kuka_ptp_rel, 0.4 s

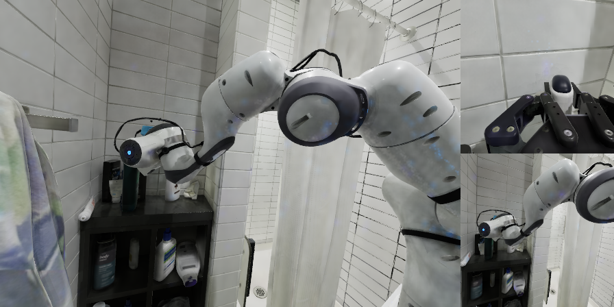R joints 63 48 -38 -79 -70 124 -62, 771 306 493, 82 -57 -9, -57 -82 1, 33. Camera -23 520 583, 84 -54 -7, -53 -84 10

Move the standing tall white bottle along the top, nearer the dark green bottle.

PTP_REL {A1 -0.06, A2 0.12, A3 0.06, A4 0.17, A5 0.01, A6 -0.22, A7 -0.51}
GRIP(54.3)
